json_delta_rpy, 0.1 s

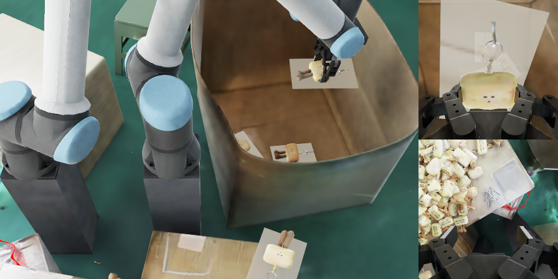R 328 -183 433, 2 -1 -100, -67 -74 -1, 85. L -298 612 152, 1 -9 -100, 99 15 0, 64. Camera 687 272 1064, -62 0 -78, 1 100 0

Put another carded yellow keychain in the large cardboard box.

{"left": {"position": {"x": -18.8, "y": 1.6, "z": -36.0}, "rotation": {"roll": 0.0, "pitch": 0.0, "yaw": 1.3}, "grip": 0.29}}
